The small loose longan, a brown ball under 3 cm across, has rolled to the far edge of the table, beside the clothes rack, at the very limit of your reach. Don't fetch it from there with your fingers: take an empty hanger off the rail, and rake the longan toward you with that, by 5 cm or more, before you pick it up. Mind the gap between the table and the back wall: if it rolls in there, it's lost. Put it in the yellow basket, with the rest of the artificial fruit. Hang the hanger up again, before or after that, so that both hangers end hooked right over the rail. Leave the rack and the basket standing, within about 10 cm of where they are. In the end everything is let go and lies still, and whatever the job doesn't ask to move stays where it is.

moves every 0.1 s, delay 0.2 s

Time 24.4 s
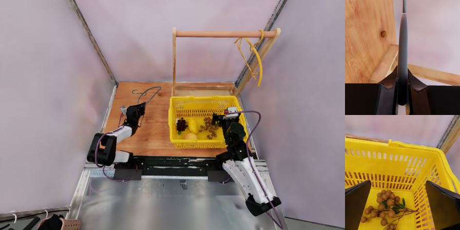C559 R571669355501506600599485500089 L444699395499526596503404526007

L499508495495500503493
L498502496
L499498498
L499495499
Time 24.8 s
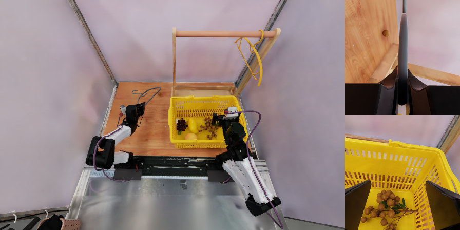C559 R571669355501506600599485500089 L444699394499531595504405531007

L499493499
L500493500
L500495500
hold
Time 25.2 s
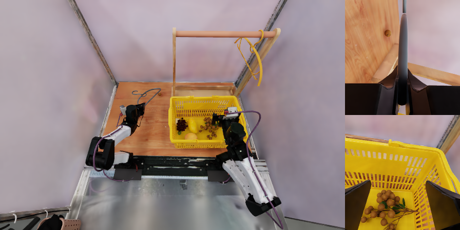C559 R571669355501506600599485500089 L444699394499532595505405532007

hold
L498501500
hold
hold
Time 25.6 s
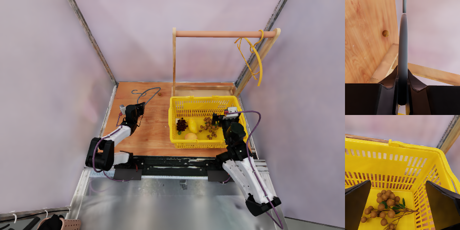C559 R571669355501506600599485500089 L444698394498531595506405531007

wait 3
L501498497502501501493
L502494494503502503493
L505484485507504507493
L507476476511506511493
L511472467513507515493
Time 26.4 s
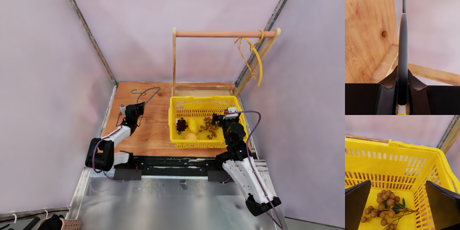C559 R571669355501506600599485500089 L444696394498529596507405529007

L512474463514508518493
L511476463513508521493
L510479464512508522493
L510482465512507523493
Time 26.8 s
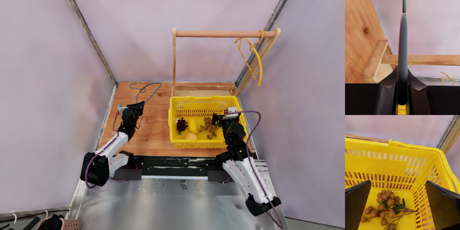C559 R571669355501506600599485500089 L447682385503511599519402510007

L512486466511508524493
L514489468510507525493
L515490470509507525493
L519489476509507526493
